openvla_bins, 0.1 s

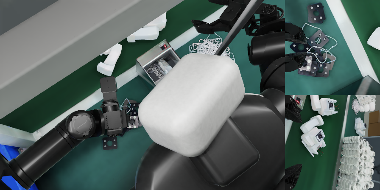R 185 -279 990, -64 -34 69, 61 -76 19, 92. L -84 89 1079, 1 7 100, 99 -14 0, 19. Camera 1128, 0 -23 -97

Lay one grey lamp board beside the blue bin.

128 128 128 128 128 128 255 137 130 128 130 129 133 53
